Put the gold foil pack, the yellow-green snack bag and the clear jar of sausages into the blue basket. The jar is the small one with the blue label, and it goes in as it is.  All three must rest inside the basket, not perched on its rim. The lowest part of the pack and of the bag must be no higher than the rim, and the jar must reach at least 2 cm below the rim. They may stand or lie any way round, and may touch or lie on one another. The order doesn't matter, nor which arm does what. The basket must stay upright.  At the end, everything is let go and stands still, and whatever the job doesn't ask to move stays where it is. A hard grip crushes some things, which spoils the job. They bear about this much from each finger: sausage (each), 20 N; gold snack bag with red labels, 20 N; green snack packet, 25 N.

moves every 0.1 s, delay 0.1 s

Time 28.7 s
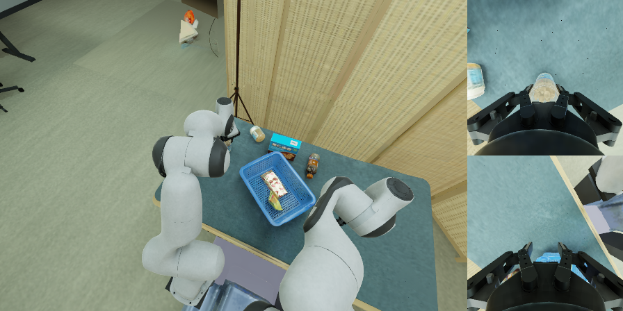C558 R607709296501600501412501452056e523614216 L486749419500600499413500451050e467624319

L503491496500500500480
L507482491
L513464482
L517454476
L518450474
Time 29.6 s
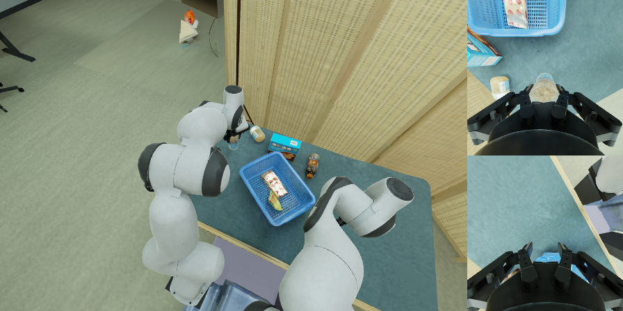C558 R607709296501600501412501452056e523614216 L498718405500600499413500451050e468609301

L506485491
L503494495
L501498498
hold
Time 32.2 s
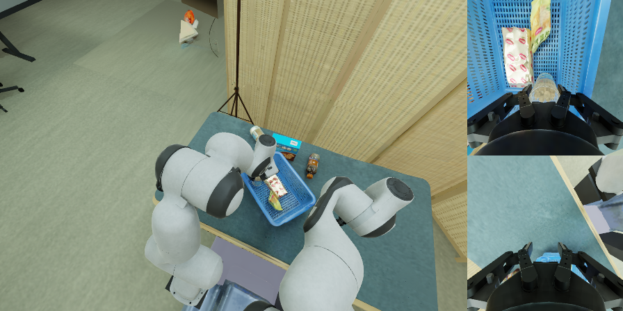C558 R607709296501600501412501452056e523614216 L530747363500600500413500451067e477607294

hold
hold
hold
hold
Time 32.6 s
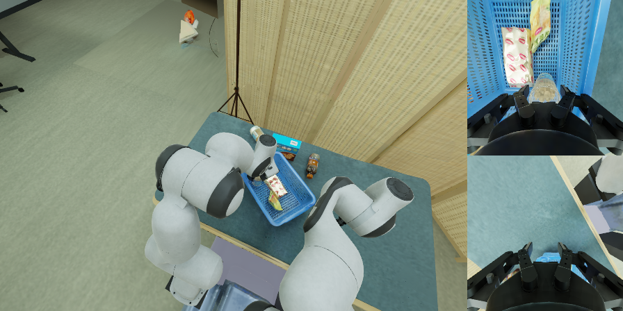C558 R607709296501600501412501452056e523614216 L530747363499600500413499451070e477607294

hold
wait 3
L500486500
L500471500
L500447499
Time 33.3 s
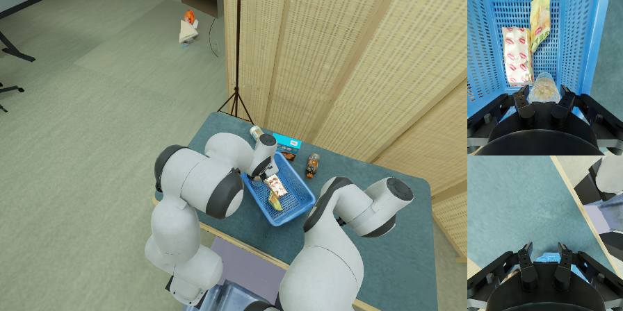C558 R607709296501600501412501452056e523614216 L530744363498600501413499451070e476606292

L500436498
L500437498
L500445499
L500464499
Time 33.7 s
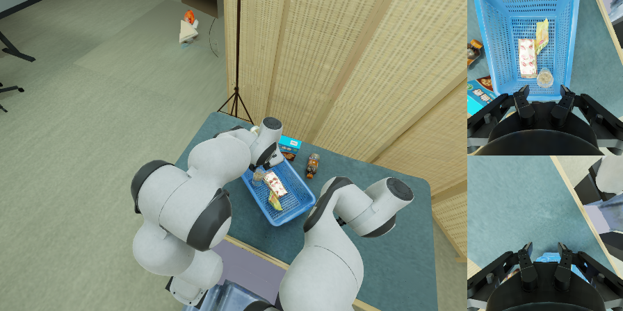C558 R607709296501600501412501452056e523614216 L530716363498600501413499450070e470600277

L500476499
L500492499
hold
hold
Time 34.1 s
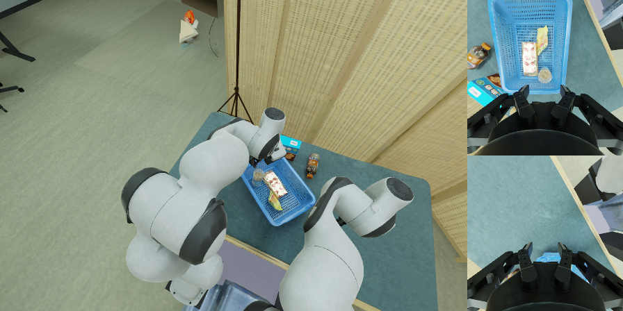C558 R607709296501600501412501452056e523614216 L530710363498600500413499450070e469599273

hold
hold
hold
hold
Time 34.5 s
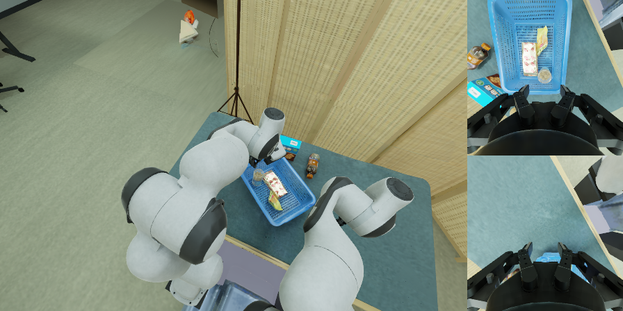C558 R607709296501600501412501452056e523614216 L530710363498600500413499451070e469599273

hold
hold
hold
hold
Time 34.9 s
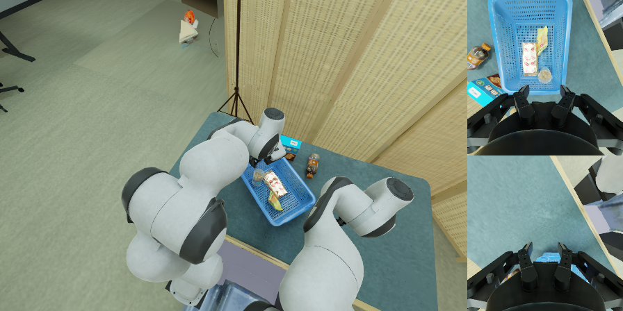C558 R607709296501600501412501452056e523614216 L530710363499600500413499451070e469599273

hold
hold
hold
hold
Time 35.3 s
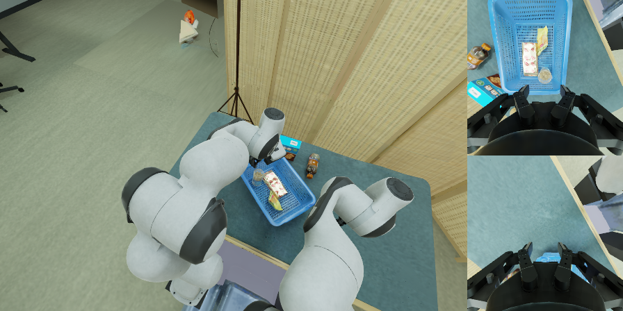C558 R607709296501600501412501452056e523614216 L530710363499600500413499451070e469599273

hold
hold
hold
hold
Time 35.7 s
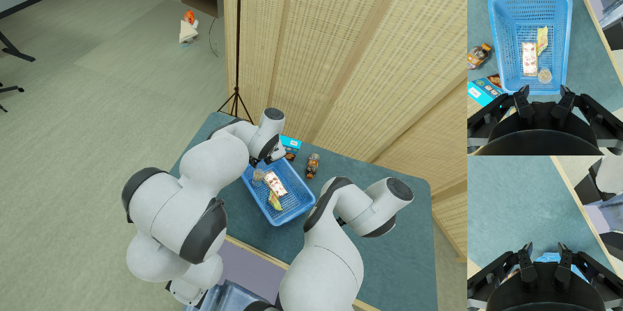C558 R607709296501600501412501452056e523614216 L530710363499600500413499451070e469599273

done
